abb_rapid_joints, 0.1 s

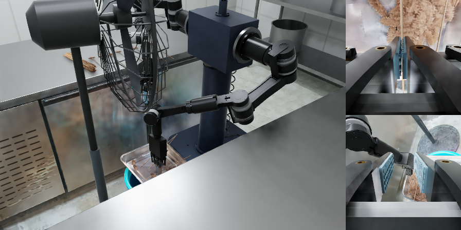R joints -9 29 -120 82 33 51, 417 -30 741, 40 68 -61, 31 -73 -61, 28. L joints 25 95 -37 114 -74 -51, 465 139 417, 5 11 -99, -8 99 11, 1. Camera 1024 1099 1522, -46 -69 -56, -83 56 0
T_ROB_R: MoveAbsJ [-9.2,29.0,-120.1,82.0,32.9,50.7], vmax, fine, tool0;
T_ROB_R: g_MoveTo 27.6;
T_ROB_L: MoveAbsJ [24.9,94.8,-36.8,114.3,-73.8,-50.9], vmax, fine, tool0;
T_ROB_L: g_MoveTo 1.2;

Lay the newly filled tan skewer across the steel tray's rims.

T_ROB_R: g_MoveTo 29.3;
T_ROB_L: MoveAbsJ [25.7,95.8,-35.1,114.7,-73.1,-50.2], vmax, fine, tool0;
T_ROB_L: g_MoveTo 0.0;
